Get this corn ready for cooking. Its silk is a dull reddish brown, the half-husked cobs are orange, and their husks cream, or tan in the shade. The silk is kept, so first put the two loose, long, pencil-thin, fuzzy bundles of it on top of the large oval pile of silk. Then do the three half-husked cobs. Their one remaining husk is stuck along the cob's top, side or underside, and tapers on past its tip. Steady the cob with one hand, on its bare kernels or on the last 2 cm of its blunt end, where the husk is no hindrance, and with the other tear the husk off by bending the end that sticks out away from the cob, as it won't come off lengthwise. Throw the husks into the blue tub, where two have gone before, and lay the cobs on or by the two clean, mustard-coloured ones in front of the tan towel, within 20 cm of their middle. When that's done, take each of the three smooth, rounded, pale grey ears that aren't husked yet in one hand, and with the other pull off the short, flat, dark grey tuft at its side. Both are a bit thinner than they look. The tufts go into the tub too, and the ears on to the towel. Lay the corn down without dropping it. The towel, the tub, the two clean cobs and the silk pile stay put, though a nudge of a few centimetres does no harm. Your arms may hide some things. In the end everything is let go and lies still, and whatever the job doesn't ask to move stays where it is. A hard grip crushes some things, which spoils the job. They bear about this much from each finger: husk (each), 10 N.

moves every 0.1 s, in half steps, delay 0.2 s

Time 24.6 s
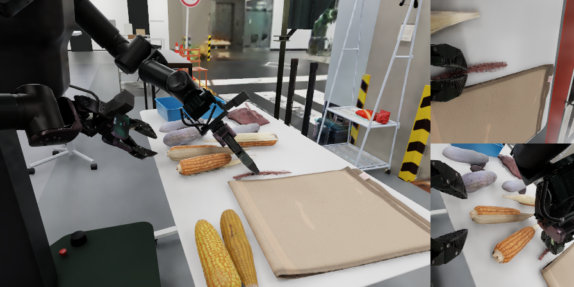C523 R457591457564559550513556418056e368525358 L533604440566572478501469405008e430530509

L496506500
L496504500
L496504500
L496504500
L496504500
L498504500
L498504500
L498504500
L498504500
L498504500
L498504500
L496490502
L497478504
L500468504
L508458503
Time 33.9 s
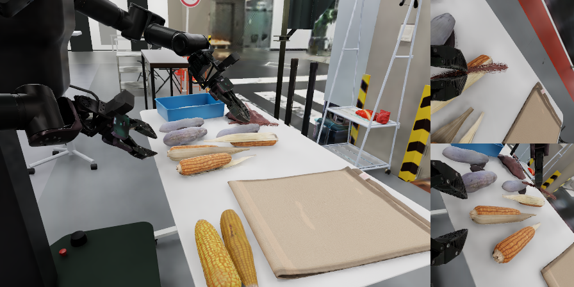C523 R457591457564559550513556418056e368525358 L531584502564572474452510413006e421506556

L497498637525524491495
L497500637525524493495
L497500637523522493495e468494520
L497498639523522491495e473502513
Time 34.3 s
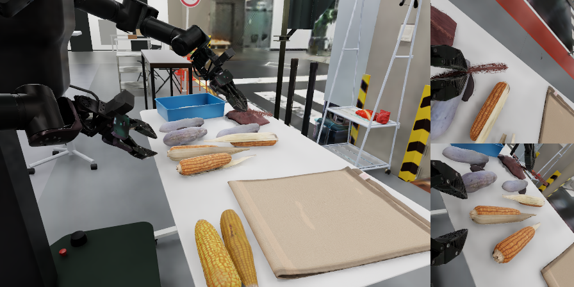C523 R457591457564559550513556418056e368525358 L532582528564572474438528427006e415499564

L495500638521522491495
L495504636521522493495
L494508634522520495495
L497532591516512496495
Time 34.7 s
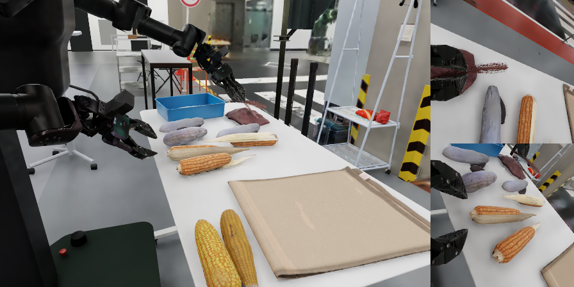C523 R457591457564559550513556418056e368525358 L532581555564572473429544445006e411499566

L498558553510506499495
L494560515
L493544507
L494522503500498502522
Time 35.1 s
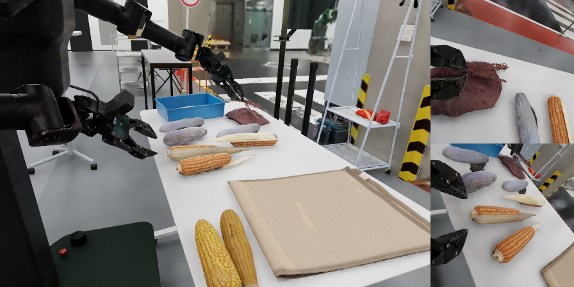C523 R457591457564559550513556418056e368525358 L532586570564572474426551456006e417502561

L496512497498500500522
L498506496498500500519
L496508500500500502508
L498506496
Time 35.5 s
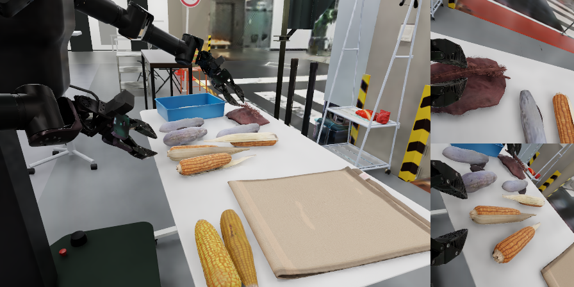C523 R457591457564559550513556418056e368525358 L531589571564572475426551456022e419505558

L498504496
L498504498
L498504498
hold
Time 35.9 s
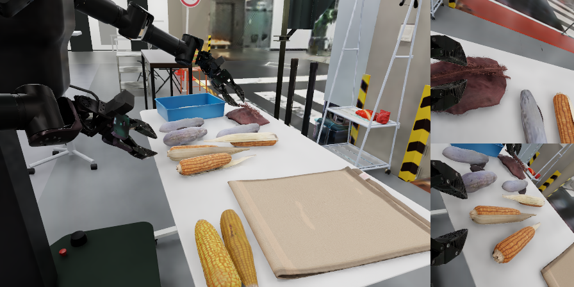C523 R457591457564559550513556418056e368526358 L531590571564572474426550456027e419505558

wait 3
R511510507 L492482503
R522520515498500500500 L487462506
R535532526496500499500 L468436486493500507500
R544538531 L452424458486500514500
R542540533498500498500e548546528 L440438419477502523500
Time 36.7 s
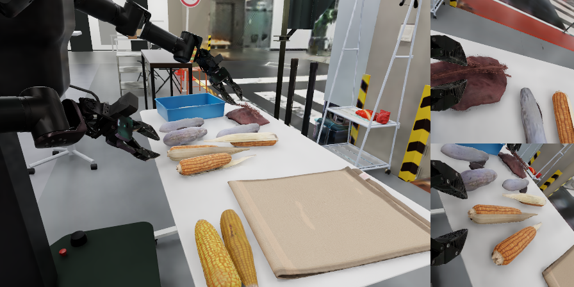C523 R460594459563559549513555417056e370529360 L528586571562574474424548455027e414502563

R538536532498500498500e553542522 L434460393469504530500
R527524523 L433470381468504532500
R516514514 L434470389468502532500
R505510507 L434468389468504532506
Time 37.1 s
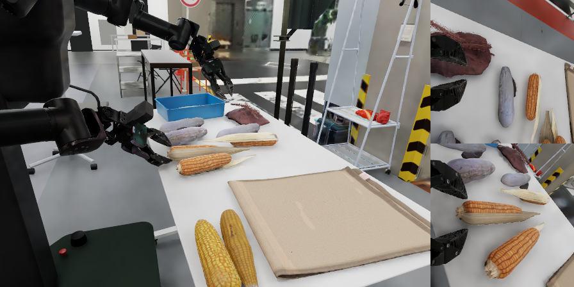C523 R468601464564560548513553416056e378536365 L514578555547579460417523449027e404493570

R498508502e521506489 L434470391468504534506
R494508501498498502495e522504485 L432470394470502534500e496506500
R492510501496498502495 L434472393470502534500e498512498
R494508501498498502494 L436474393468502532500
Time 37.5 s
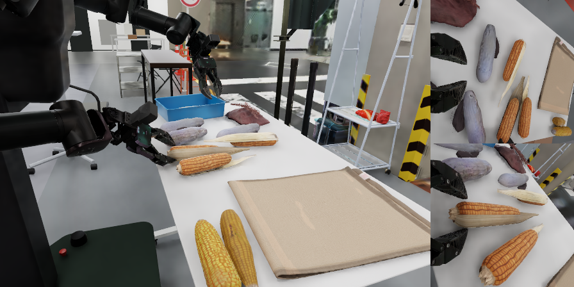C523 R470602466565559548513554417056e381538366 L499573532525577441415489449031e403491571

R494508501498498502494 L437480399471502530500
R494508499498500502494 L450482422479502523500
R496508497498500502494e517502488 L462486438482502518500
R496506497498500502494e520502485 L479490462489500511500
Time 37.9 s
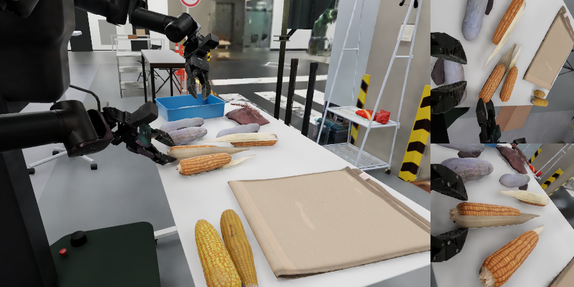C523 R470602466564559548514553416049e382538365 L486569512508567426421460454032e403493571

R496506499498498500494 L487494477495500507500
R496506500500498500494 L497496490
R496506500500500500495 L500498496
R496506499
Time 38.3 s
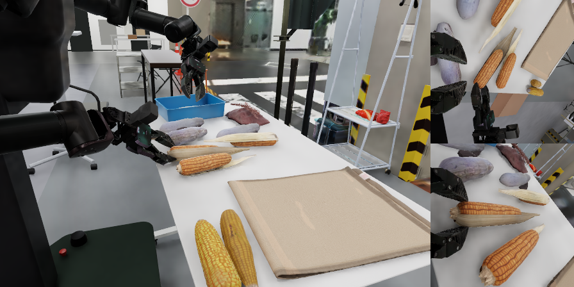C523 R470602466564560548513553416043e384538364 L481567505503562422424450458032e404494571

R496506499 L502496498
R496506499 L502496498
R496506499498500502507 L502496500
R496506499 L502498500
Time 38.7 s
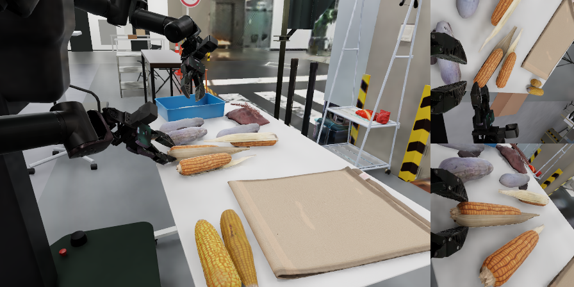C523 R470602466565559548514553416043e384538364 L481567505503562422424450458032e404494571

R496506499
R496504499
R496504499
R496506499
R496506499
R496504499
R496504499
R496504499
R496504499
R496504499
R496504499500498502490
R496504499
R496504499
R496506499
R496506499
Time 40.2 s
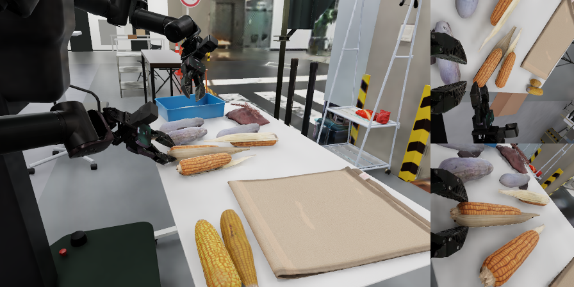C523 R470602466564559549513554417043e385538364 L481567505503562421424450458032e404494571

R498482498498498498490
R500460496496498497490
R515450494489490477490
R532444496487482459490
R533460492482478456490
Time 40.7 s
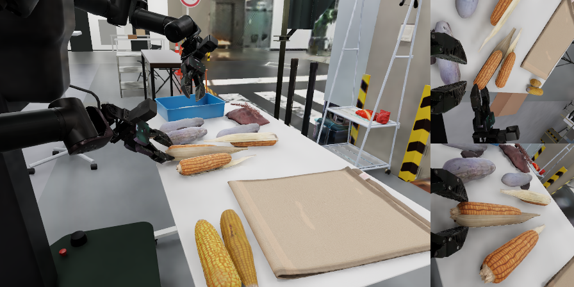C523 R469600465564560547517549415043e385538362 L481567505503562421424450458032e404494571

R535470492480476454490
R535476492480476454490
R535476492482476452490
R535476492482476452490
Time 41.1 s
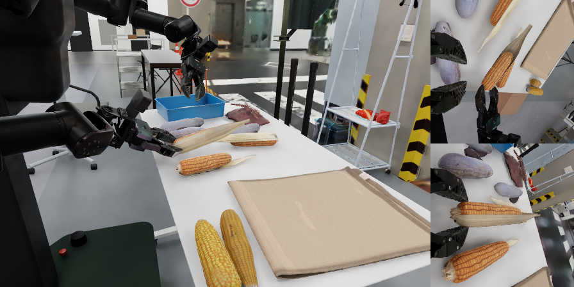C523 R475594462573546551543527414043e391536356 L481567505503562421424450458032e404494571

R533478490480478454490
R533476490480478454490
R533474492480476452490
R535474492480476452490
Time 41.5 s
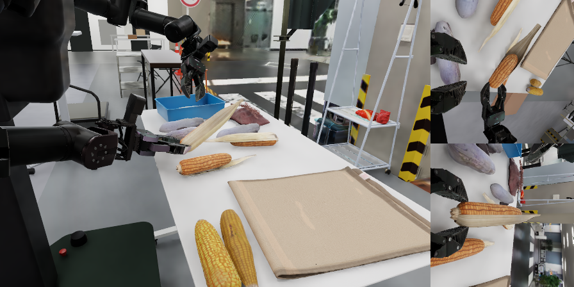C523 R481591460577530557561497421043e399535351 L481567505503562421424450458032e404494571

R535474492480476454490
R533474492480474454490
R533474490480474452490
R533476490480476452490e541494493
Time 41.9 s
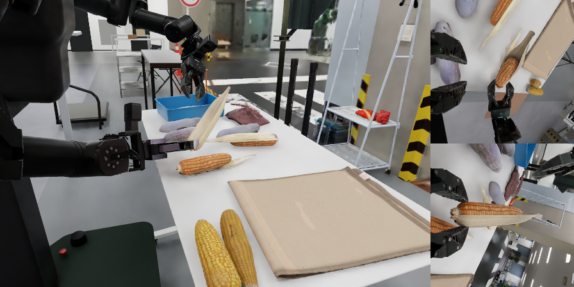C523 R487588457573515567567463435043e407534348 L481567505503562421424450458032e404494571

R535476490480476452490e542494497
R537474489480476454490
R539474487480478452490
R537472489482478452490
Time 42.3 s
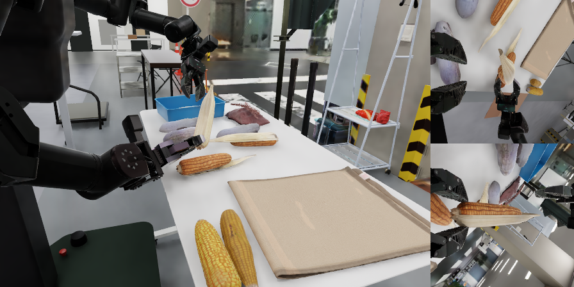C523 R493586455563504578559433455043e416532347 L481567505503562421424450458032e404494571

R539478487480476454490
R540482483476478455490
R542486481476478453490
R536486483478478454490
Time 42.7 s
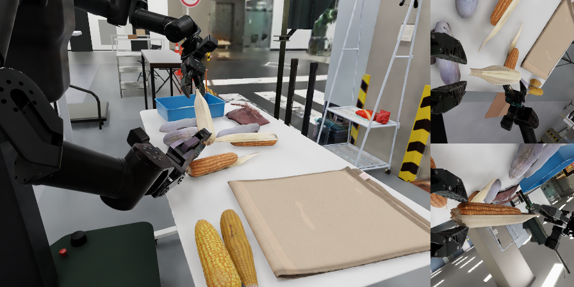C523 R498581453549497587539411475043e426530346 L481567505503562421424450458032e404494571

R536484485479480458490
R525480493486482467490
R518478498491486475490
R508486499494490485490
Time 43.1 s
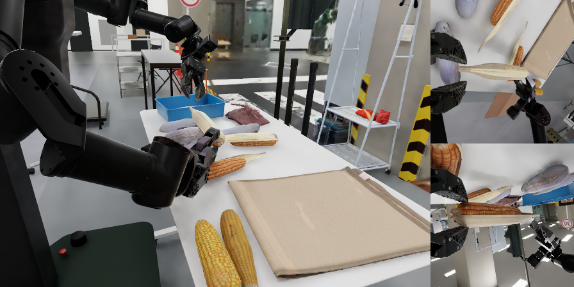C523 R505580449535499594512401495043e435527346 L481567505503562421424450458032e404494571

R504488501499494492490
R500490502499494494490
R500490504499494494490
R500488504
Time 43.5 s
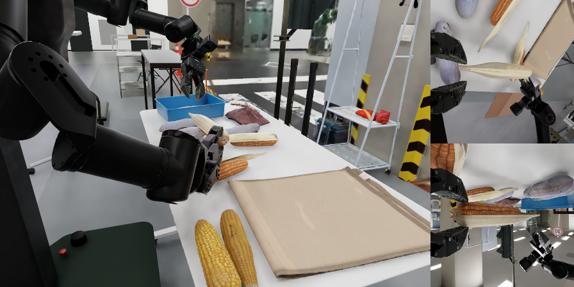C523 R507579448530500595502400500043e438525346 L481567505503562421424450458032e404494571

R499490504
R495490505
R495490505
R495490505
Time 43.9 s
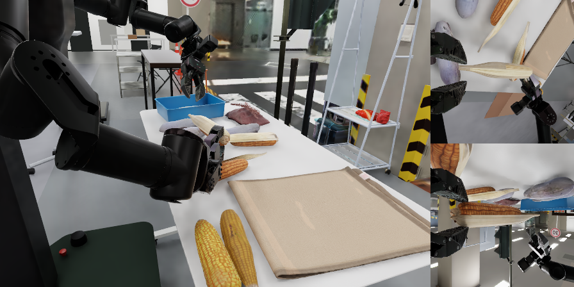C523 R508579448529501596500400501043e439525346 L481567505503562421424450458032e404494571

R496494502
R498496502
hold
hold
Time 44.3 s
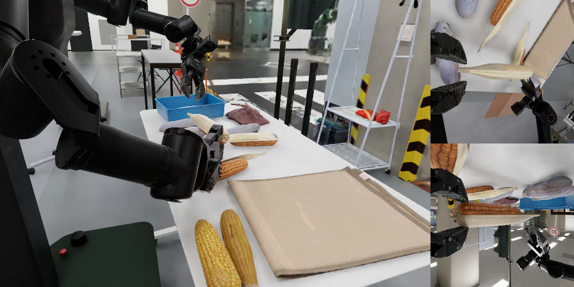C523 R507578449528500596500400500043e439525346 L481567505503562421424450458032e404494570

hold
L504514483503504494500
L508528465506508487500
L500534454503508492500
L495532460
L497526472
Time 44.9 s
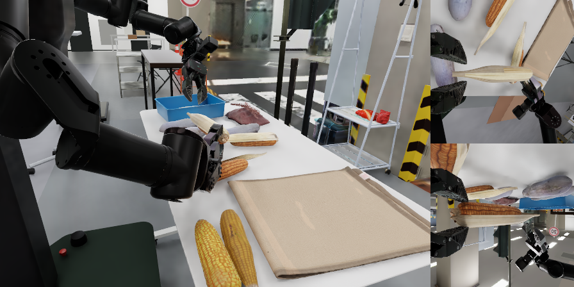C523 R507578449528500596500400500043e439525346 L483570501505564423420456459032e405495570

L497522476
L498520480
L496516482
L496514486
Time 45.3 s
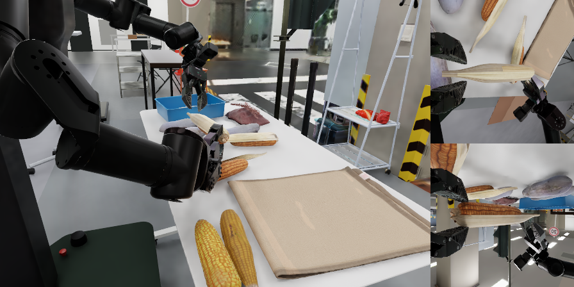C523 R507578449528500596500400500043e439525346 L483574495505564423420457459032e407498568

L496514486
L497512488
L497510488
L497512488
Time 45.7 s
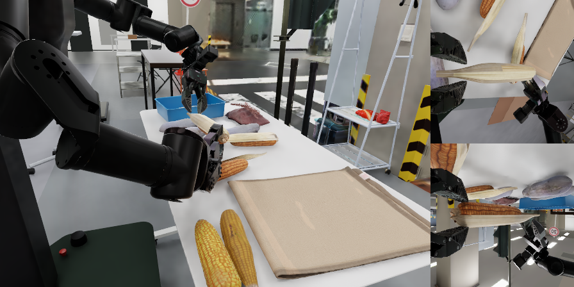C523 R507578449528500596500400500043e439525346 L483577493504564423420457459032e408499567

L497508492500502500495
L496506497500500500495
L498504500500500500494
L496502499500500502494
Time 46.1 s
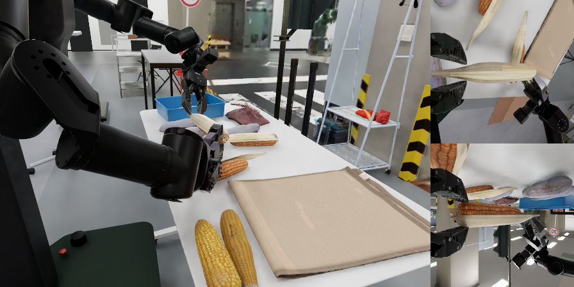C523 R507578449528500596500400500043e439525346 L483578491504564423419457459030e409500566

L496502500500500502494
L498502500500500500494
L498502500500500500494
L498502500500500500495
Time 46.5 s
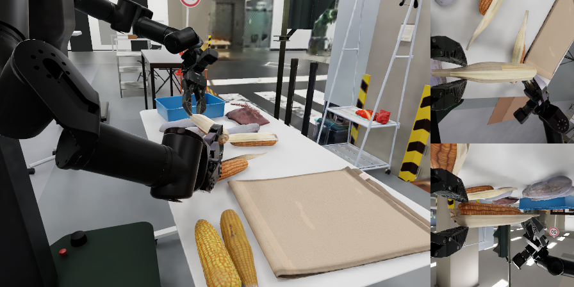C523 R507578449528500596500400500043e439525346 L483578491504564423420456459025e409500566

L498502500500500500495
L498502500500500500507
hold
hold
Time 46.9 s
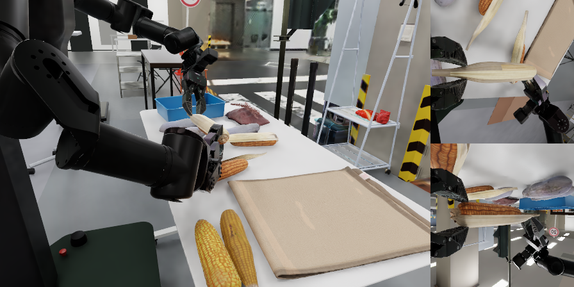C523 R507578449528500596500400500043e439525346 L483578491504564423420456460024e409500566

hold
L507482505511506507500
L515466508522512511500
R506498497 L530450510525514509500
R504504498 L531446510523512509500
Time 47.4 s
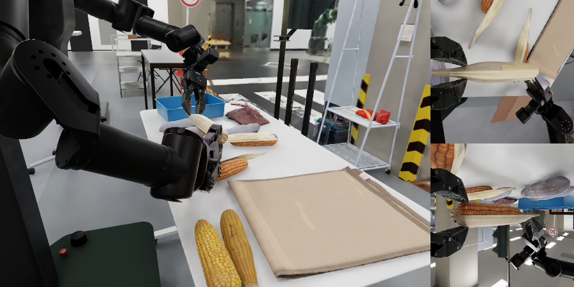C523 R506578449528499596500400499043e439525346 L482577491499567426420455460024e412498565

R502504498 L533446508523512509500
R500504498 L533446506525512509500
L532448502525514509500
L532450500525514509500
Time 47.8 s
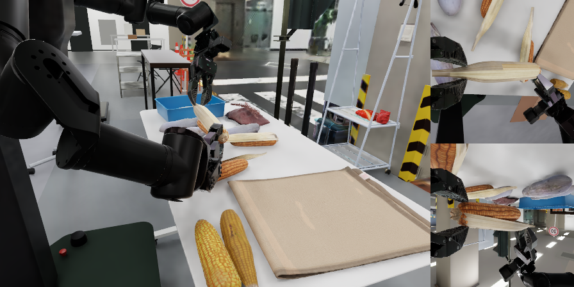C523 R507578449528500596500400500043e439525346 L487568493486578439420455460024e425489559

L532450498524512511500
L532450498524512511500
L519452522517508506500
L504454546508504501500
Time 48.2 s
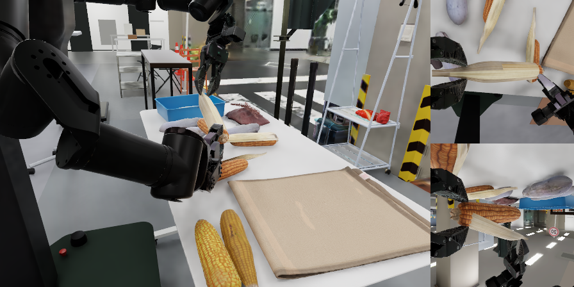C523 R507578449528500596500400500043e439525346 L492559493474586456420455460024e437479549

L501472540
L502488514
L500496498
L502496498
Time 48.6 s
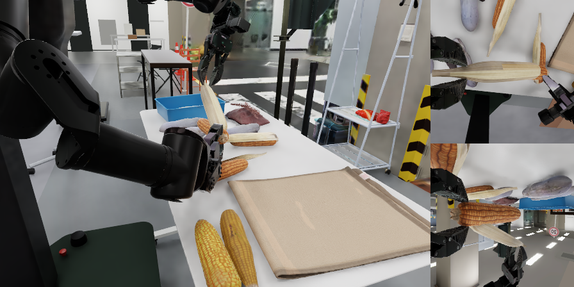C523 R507578449528500596500400500043e439525346 L493553499471588461420456459024e439473546

L502496498
L502496498
L502496498
L502496498
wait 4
R499500494502504504490 L496494519
R497502488503508510490 L491490539
R487508475506516519490 L479494577501490494500
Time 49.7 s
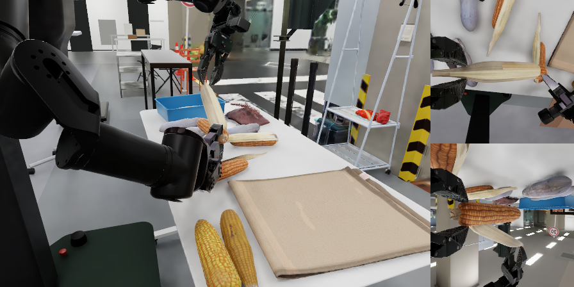C523 R507578449529499596500400499043e438525346 L493552499471587461420456460024e438473547

R482510466511522527490 L468500599502482488500
R472518457516526534490 L453516611503466479500
R470518451517528540490 L445530606503456473500
R467518448517530542490 L435540607501454472500
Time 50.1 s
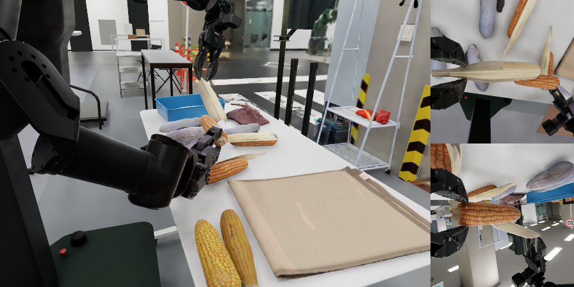C523 R506578444542498591515402491043e432524342 L489552515481590460421462451024e426473559

R468518450517530540490 L434540603501454472500
R464518452517530540490 L434540603503454471500
R466516452517530542490 L436542605503454473500
R466514452519530542490 L433544607503454473500
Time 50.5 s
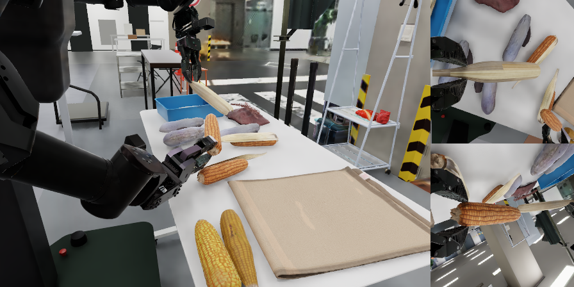C523 R501581433562501579539412471043e422521336 L478559537515591461436479426024e395478575

R466514452519530540490 L431544607503452473500
R466514452519530540490 L426548606503452473500
R468514452517530540490 L426550604503454475500
R468512454517530540490 L422554604501454476500
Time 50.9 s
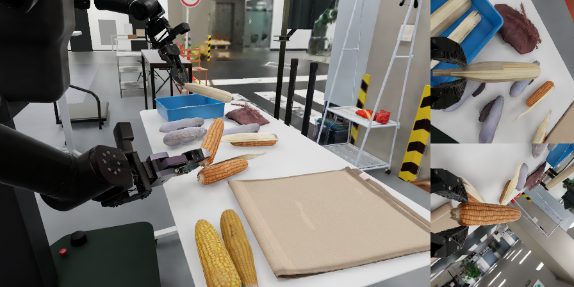C523 R496585422577513563553432449043e415515331 L468566560547584474461493408024e363477575

R468510454519530540490e477464481 L426554604501452476500e442464475
R468510454519530540490e482464482 L434578583500462484500e487482494
R470512451519532540490 L444598555501476492500
R470510453519530538490 L465594523500488498500
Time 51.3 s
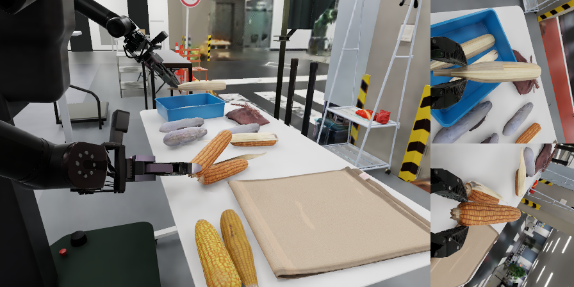C523 R491588412583529547555458428043e411508327 L457573581569572495492500400024e347473570

R470508455519530538490 L476578505
R470508455517530538490 L490550497
R471508457519530538490 L492534499
R472514457519528538490 L494516501500500502519
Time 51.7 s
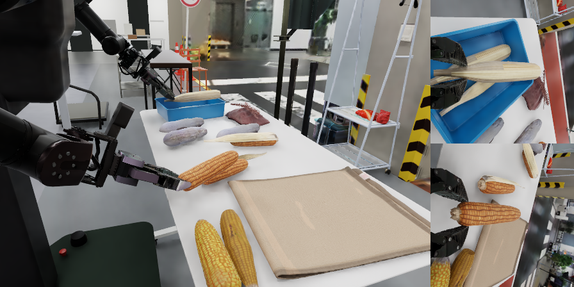C523 R485591401581549531544484412043e412499323 L453588586572570500500500400024e351477572

R474518457517526536490 L494508501500500502519
R482536472511518525490 L494504501500500502515
R488552487506510513490 L494504501500500502506
R497546488503506506490 L496504500
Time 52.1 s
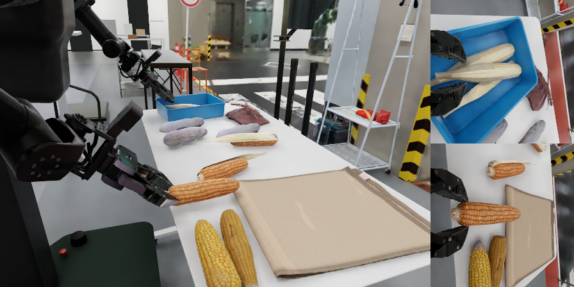C523 R480595392572566523526505404043e418491321 L452591586571570500500500400038e353478573

R503528496 L496502500
R504512500500500500514
R502504500500500500512
R500500500500500500510
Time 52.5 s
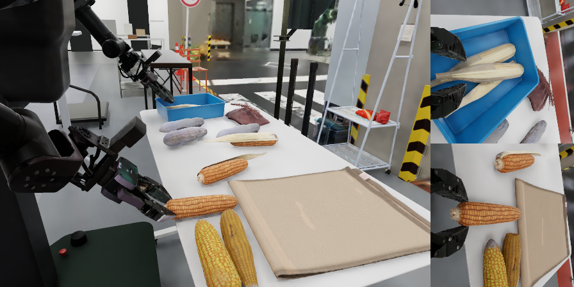C523 R479603390569569522522508403043e413495322 L452591586571570500500500400041e353478573

hold
hold
hold
hold
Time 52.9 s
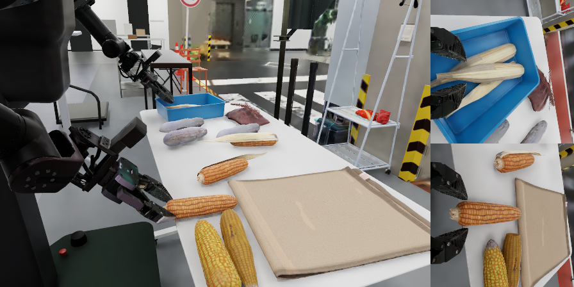C523 R479603391569569522522508403053e412496322 L452592586571570500500500400041e353478573

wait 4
R500502498500500500476
R500500498500500500476
R500500500500500500481
R500500500500500500488
R500500500500500500488
